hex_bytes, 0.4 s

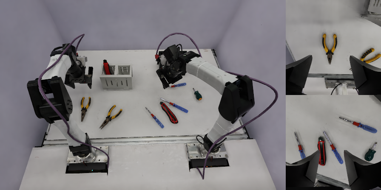R 154 703 512, -20 92 34, 83 -3 55, 56. L -332 723 509, -2 97 24, 100 1 3, 87. Camera 858, 1 85 53, 100 -2 0

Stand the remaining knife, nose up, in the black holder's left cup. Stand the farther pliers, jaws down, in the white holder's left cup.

6B167B8F98655D776E60977879E9A77F761B7FF088
